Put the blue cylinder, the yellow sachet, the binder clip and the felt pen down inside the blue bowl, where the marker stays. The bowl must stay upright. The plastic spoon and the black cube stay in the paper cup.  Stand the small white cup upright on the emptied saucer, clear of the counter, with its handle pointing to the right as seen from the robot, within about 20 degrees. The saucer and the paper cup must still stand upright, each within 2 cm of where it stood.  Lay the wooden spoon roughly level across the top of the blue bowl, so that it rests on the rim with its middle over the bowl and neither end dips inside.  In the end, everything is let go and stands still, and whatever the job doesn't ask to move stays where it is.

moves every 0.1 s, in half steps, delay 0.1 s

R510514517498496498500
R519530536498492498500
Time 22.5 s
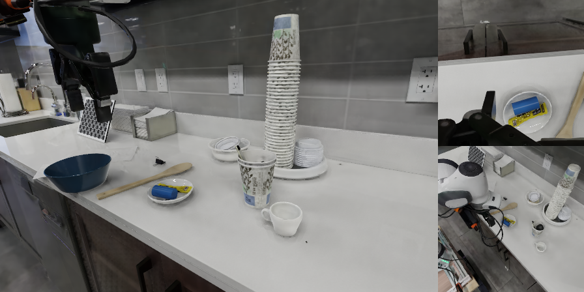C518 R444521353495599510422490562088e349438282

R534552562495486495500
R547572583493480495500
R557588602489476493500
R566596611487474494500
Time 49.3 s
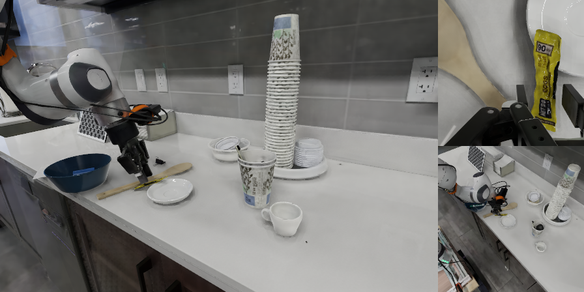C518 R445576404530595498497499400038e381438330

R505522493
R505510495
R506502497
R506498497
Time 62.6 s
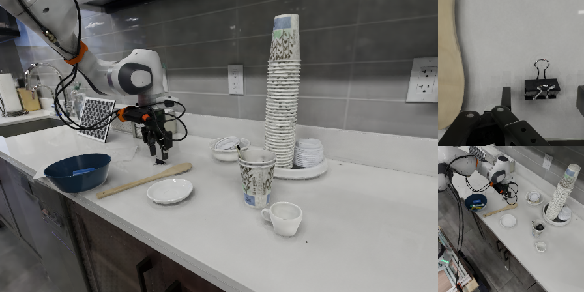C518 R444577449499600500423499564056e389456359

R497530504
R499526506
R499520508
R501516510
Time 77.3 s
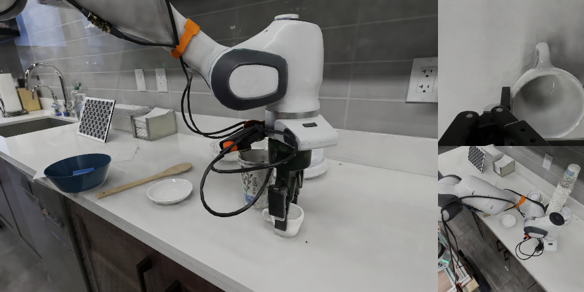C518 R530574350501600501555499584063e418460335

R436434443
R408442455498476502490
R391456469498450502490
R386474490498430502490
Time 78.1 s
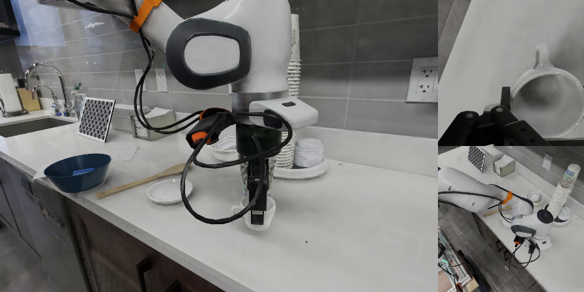C518 R511566346499600501506499600063e406448328

R415494529500410498490
R419492532500410496490
R424492534500410496490
R428492537500408496490
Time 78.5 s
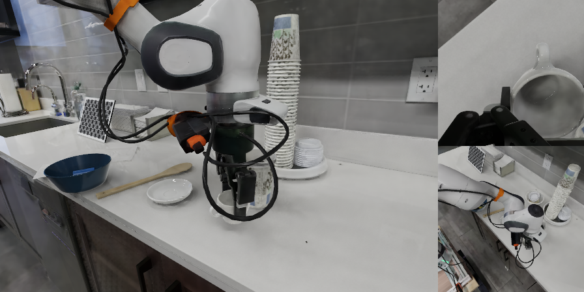C518 R499566354498600501456498590063e400443325

R430492537500408496490
R434494539499408494490
R437494540499410494490
R439494542499410494490
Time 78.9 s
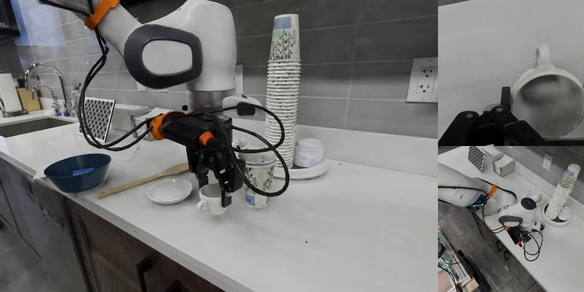C518 R491566361498600501420497560063e396441324

R439494544500410496490
R443494543500410496490
R445494543499410494490
R447494543499408494490
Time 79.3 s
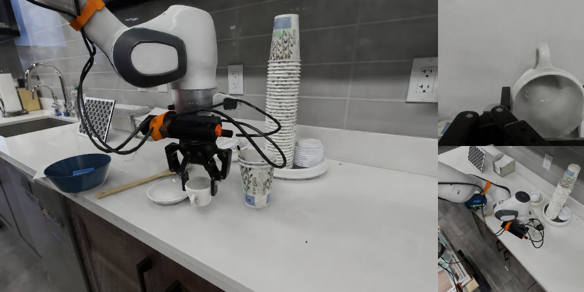C518 R483566370497600501402497518063e393440324

R447494545499408494490
R447494545499408494490
R449494545499410494490
R449496545499410494490
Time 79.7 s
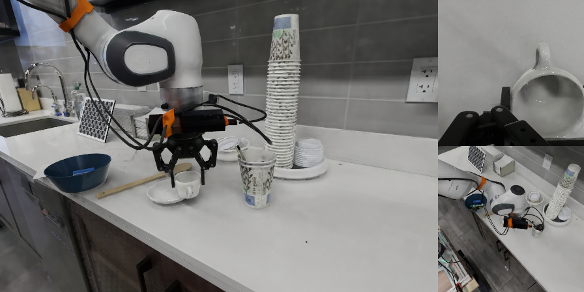C518 R477566378497600501403497477063e391439325

R451496544499410494490
R451500544499414494490
R451504544499418494490
R455512542499444494490
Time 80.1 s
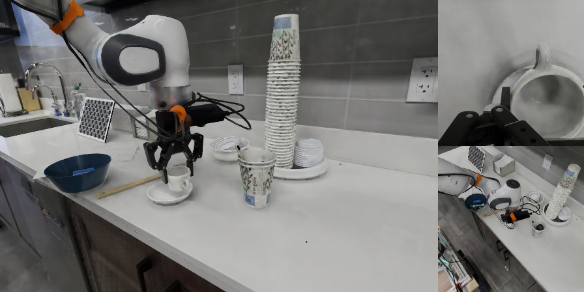C518 R469566386497600500422498437063e389439326

R458518537499468494490
R469526526500484496490
R478532519500492496490
R491532507500496496490
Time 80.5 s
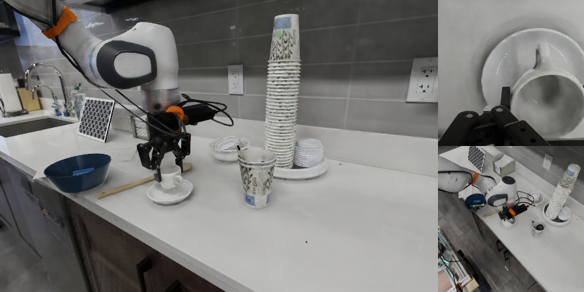C518 R463569392497600500431498428063e388439328

R498532502
R502524500
R502516500
R502508500
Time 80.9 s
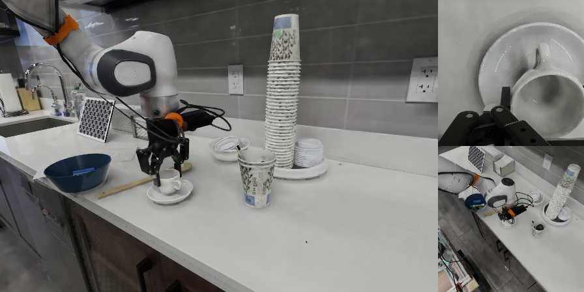C518 R463572393497600500431498428063e389440329

R502506500
R502504500
R500504498
R500504498498498496517
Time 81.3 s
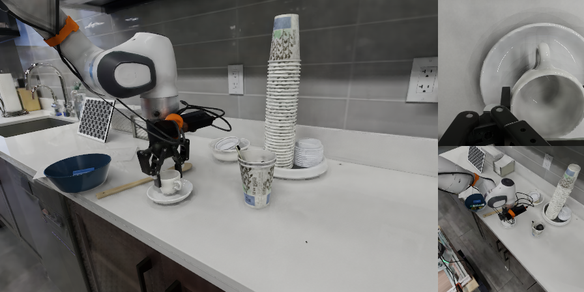C518 R463573393499600500432499427063e389440329

R498502498498500498517
R500500498500500498517
R500500498500502500510
hold
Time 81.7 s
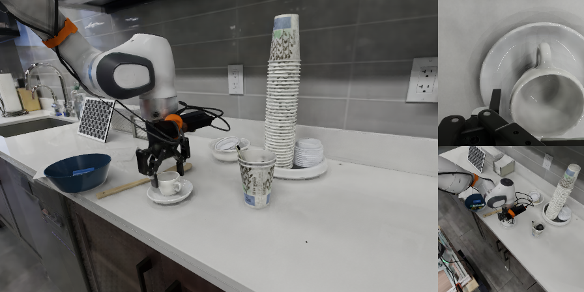C518 R463573393499600500432500426080e389440329

hold
hold
hold
hold
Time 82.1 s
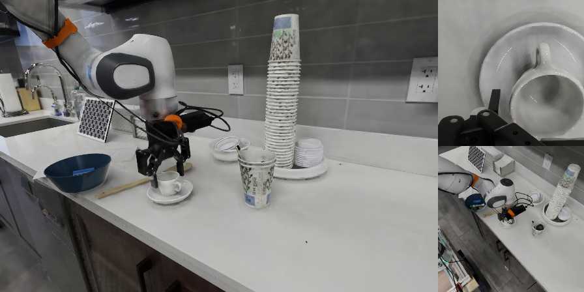C518 R463573392499600500432499427080e389440329

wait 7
R504478498
R507458495
R519428490491516491500
R528404484480532484500
R542390485473548475500
R553388489470558470500
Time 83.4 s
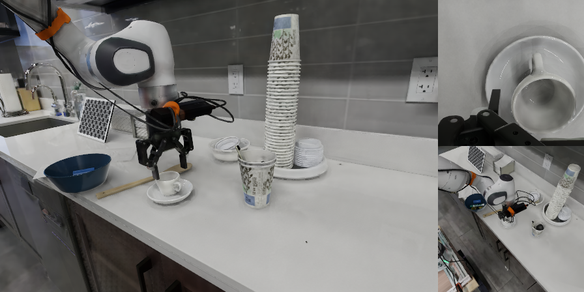C518 R467562390506600492423500436080e386438327

R571396491471564465484
R584408493471566461484
R598424496472566457472
R607438501474564455482
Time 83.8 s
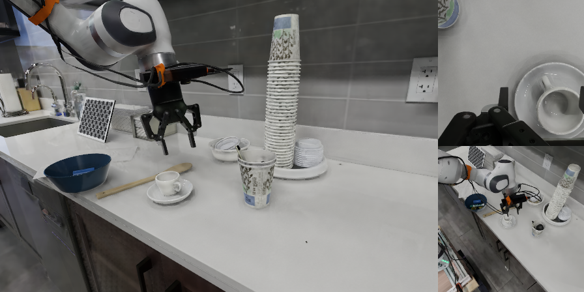C518 R477546388521594475408511463063e385438327

R610454506476560455471
R608464509478556456479
R600474510483546462482
R594478508486538468491
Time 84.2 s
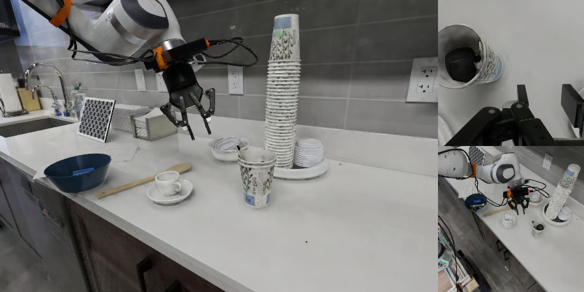C518 R491539387533585459406531488035e389441333

R583488504489524479493
R574494499493516489500
R558506495493508495500
R545514492496506499500
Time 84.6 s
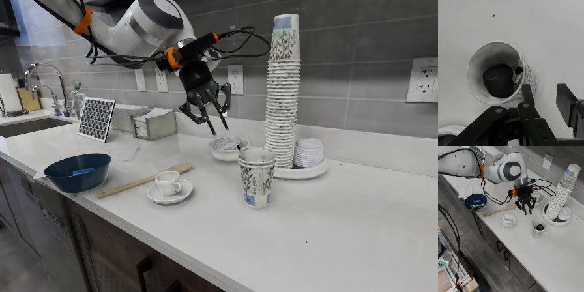C518 R502537386536581453408539496028e394445339

R530514496496504500500
R520510501
R515506504
R513504506
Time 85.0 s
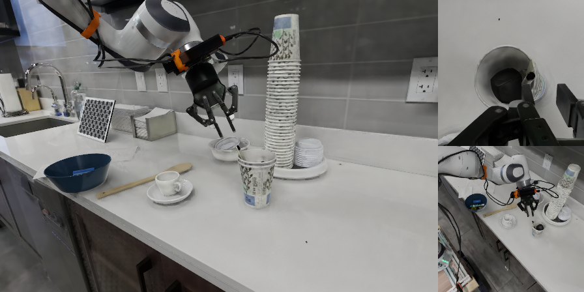C518 R504538385536580452408539496028e395447340

R513504504
R510506503
R506506501
hold
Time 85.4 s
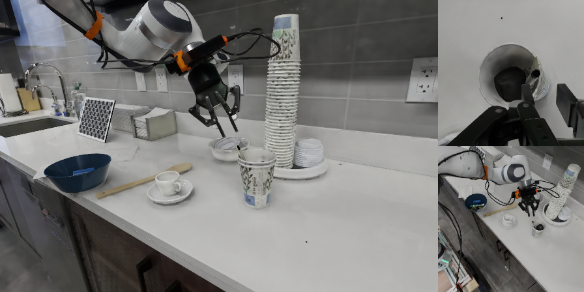C518 R505539386536580452408540497028e396448341

hold
R496498502
R494498501
R496498500
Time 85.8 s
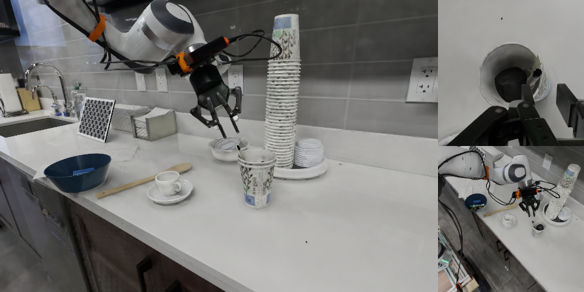C518 R505539386536580451408539497028e397448342

R496498499
hold
hold
hold
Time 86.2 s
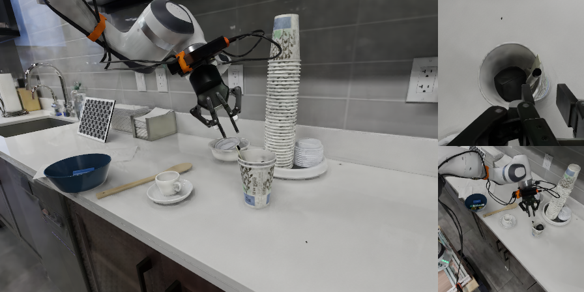C518 R505539386536580451408539496028e397448342

hold
hold
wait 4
R496502499
R496504499
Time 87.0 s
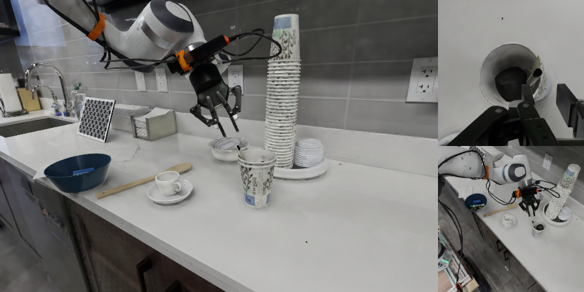C518 R505539386535580451408539496028e397448342

R498504498
R505518491500496500500
R512532482500494500500
R519544477500492500500
R527548476502492498500
R530544480501494496500
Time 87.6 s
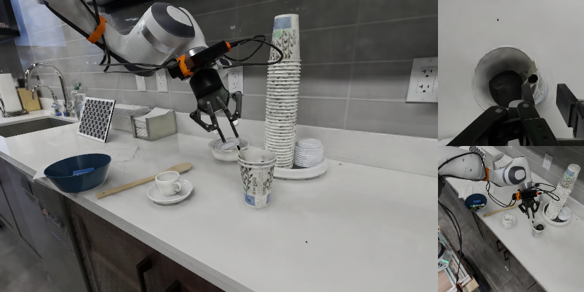C518 R505543383534580451407537495028e398448341

R531538486501494494500
R528526495499494494500
R524516501499494494500
R523510505499496494500
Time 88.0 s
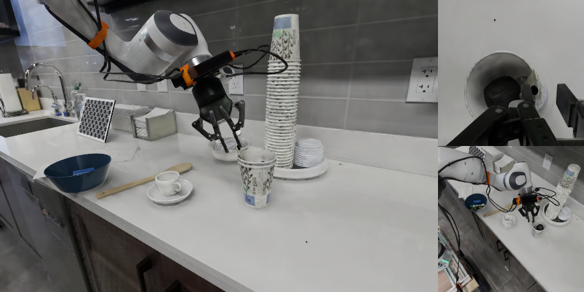C518 R506547380534581452407536495028e398448340

R523508505499496494500
R523508505499496494500
R523508505499496494500
R521508503499496494500
R517506504
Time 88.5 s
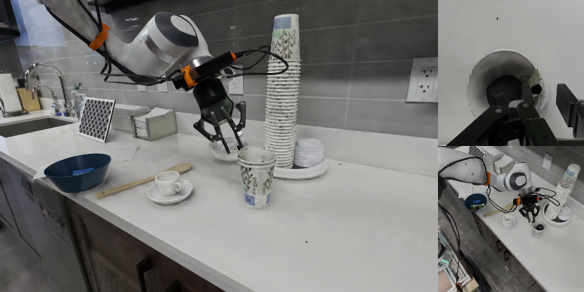C518 R508548381536580452408538493028e399449341

R508502503
R504498503
R500496504
R500496504
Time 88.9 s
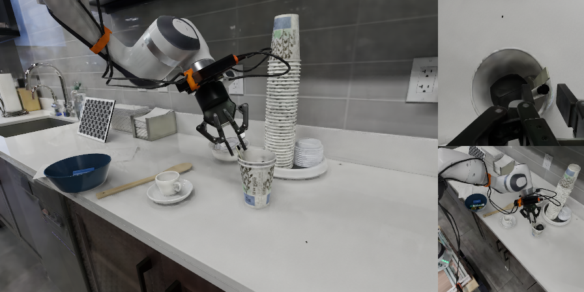C518 R509548381537580453408538492028e399449341

hold
hold
hold
R500500498500502500472
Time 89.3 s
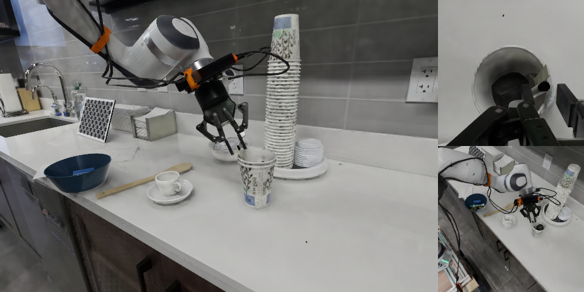C518 R509548381537580453408539493028e399449341

R500500498500500500472
R500500498500500500475
R500500500500500500486
R500500500500500500492
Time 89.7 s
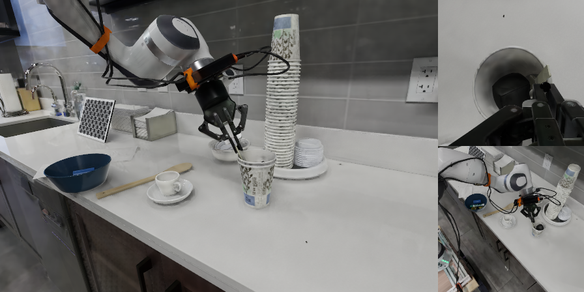C518 R509548381537580453408539493008e399449341

R500500500500500500492
R500500500500500500492
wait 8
R498500500500500504492
R498500500499500506492
R498498500499500508492
R498498498500500512492
R496498499500500514492
R496496499500500516492
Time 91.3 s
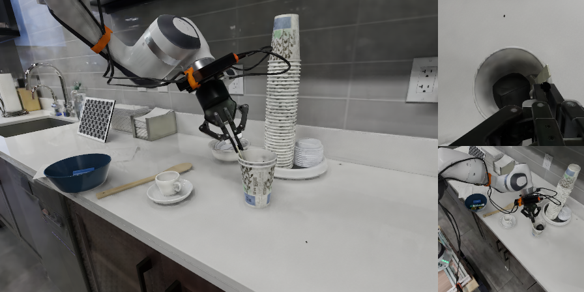C518 R510548381536580453408538493008e399449342

R494496499500500514492
R494498501500500512492
R492498501499500510492
R490496501499500508492
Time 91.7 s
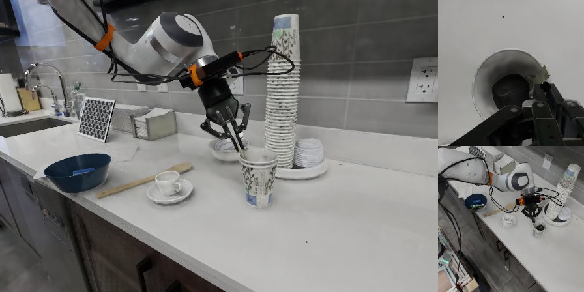C518 R510547381534581452407535493008e400450342

R486492502499500508492
R486486502499500506492
R484482502501500506492
R482476500501500506492
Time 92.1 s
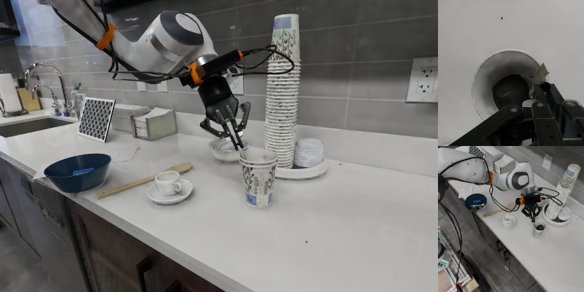C518 R510546381533581452406535493008e400450342

R480470499501500506492
R475464497
R473458497
R471454498
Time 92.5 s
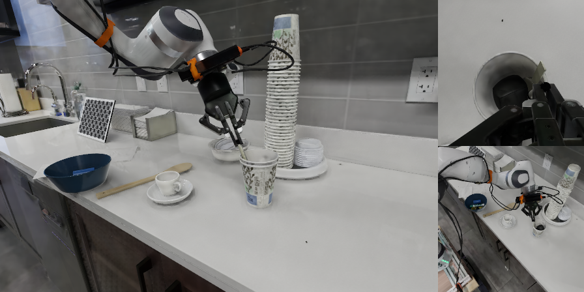C518 R509543381533581451406534493008e399449341

R469452498
R469452498
R468452498
R467450496
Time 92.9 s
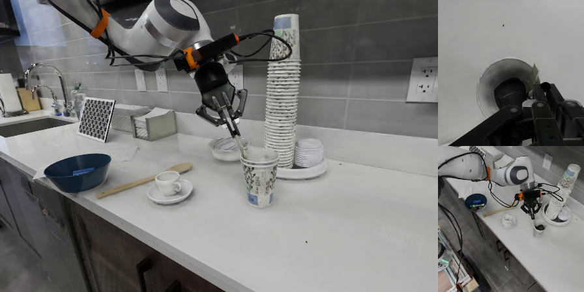C518 R507537381533581451406534494008e397447340

R465448496
R463444497
R461438497
R459434497
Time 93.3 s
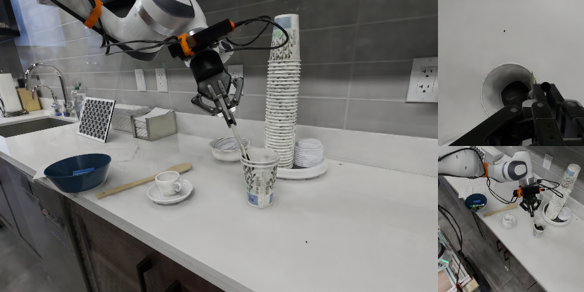C518 R505530381533581451406535494008e395445337

R455428496503498506492
R455422496503498506492
R455422494501498506492
R455426496
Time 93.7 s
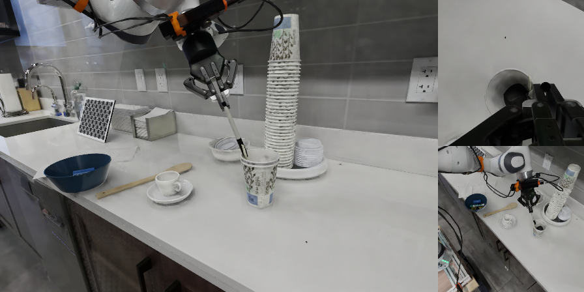C518 R501518381533581451406535494008e391442334

R459438495
R463450497
R471470498
R477484497
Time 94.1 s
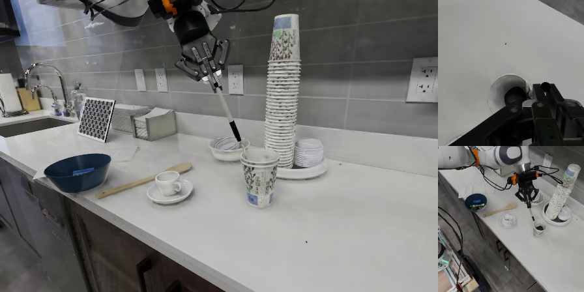C518 R498511380533581451406535494008e389441332

R481494496
R484496498
R484498498
R484498498
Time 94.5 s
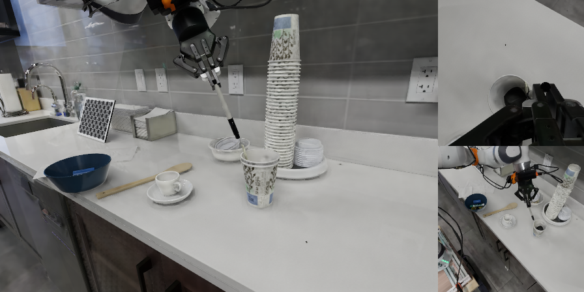C518 R498511380533581451406534493008e388441332

R486496498
R488496498
R492496499
R496500499
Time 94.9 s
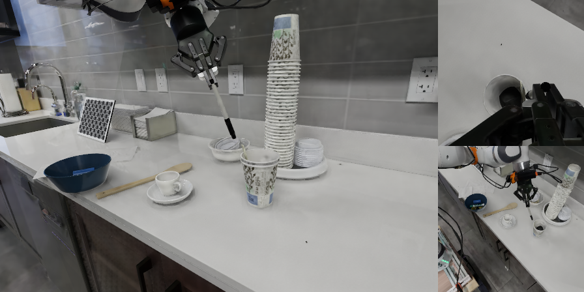C518 R496510380531582452406532493008e388440332

R498502498
R498504498
R498504498
R500504498
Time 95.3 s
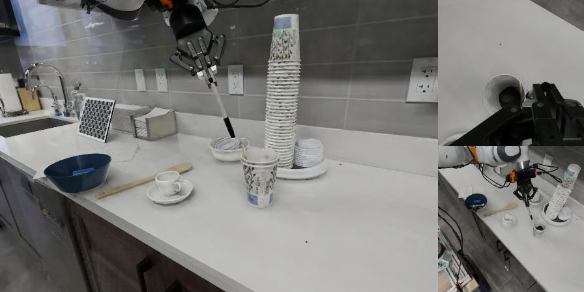C518 R496510380531582452406532493008e388440331

hold
hold
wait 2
R479496511500490514492
R456494520498480529492
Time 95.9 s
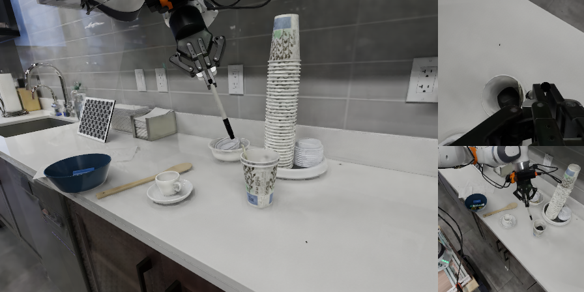C518 R494510381530583452405529491008e387440331

R424494534496468547492
R405492544495460559492
R398496553498452567492
R398500557499448571492
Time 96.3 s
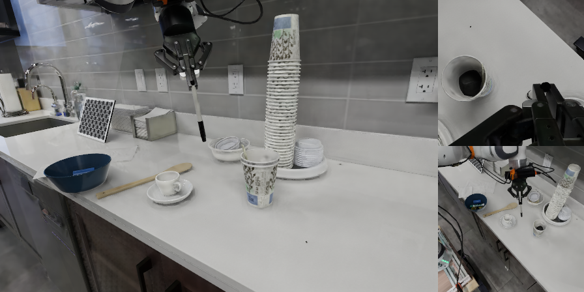C518 R478511386513589456405499470008e387440332

R400510557503446570492
R405520558505446570492
R409534560509444571492
R413542559513444571492
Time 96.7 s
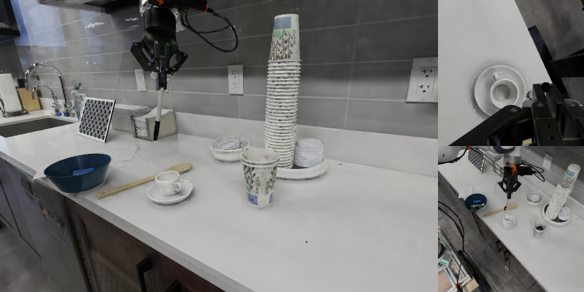C518 R462512393494591459420471447008e387440333

R417550559517446570492
R418552557521446570492
R418552555525446569492
R418552555529446569492
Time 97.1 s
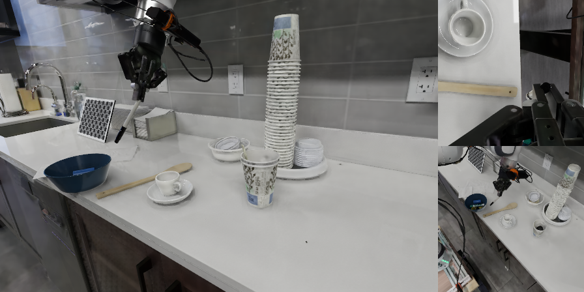C518 R444521401470588464457454422008e389443337

R416552555533448566492
R414554553537450566492
R412556551540452565492
R409556550543452567492
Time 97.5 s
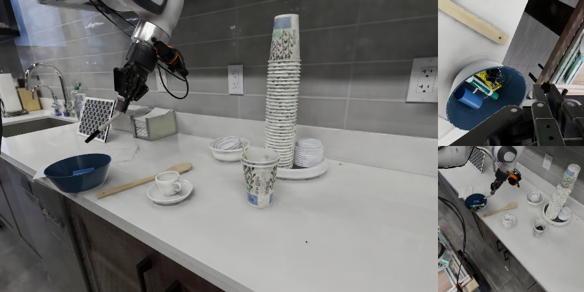C518 R428528409450581470495462408008e393445340

R409558548546454565492
R409558548550456564492
R417570545547464557492
R425582544542472547492
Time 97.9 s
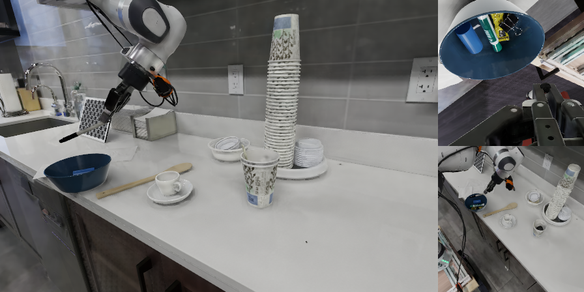C518 R414535415434570473523484404008e395448343

R446600537530484529492
R462610531518492516492
R481608523511498507492
R492602519507500505492
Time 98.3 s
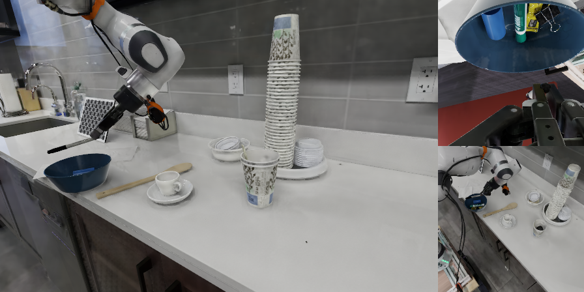C518 R406549418428564474531497405008e398451346

R502590516506502503492
R508582513
R508570513
R510562513
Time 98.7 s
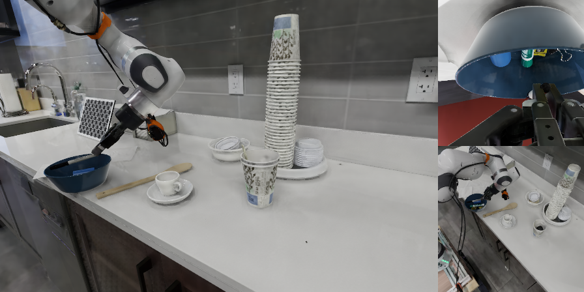C518 R405560419427564475531498405008e401455349

R510544513
R510530513e521516503
R510520513504500500516e516512502
R511516511504500498516
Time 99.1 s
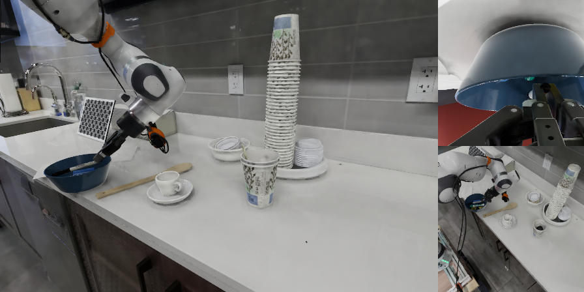C518 R404563419426563476531500405013e402456350

R515516508502500498515
R515518506502502498506
R515516504
R510512503
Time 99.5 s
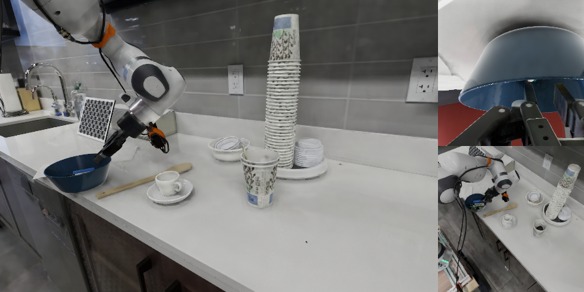C518 R405565420426564477530500405024e403457350

R506506503
R502502504
R501498506
R500498504
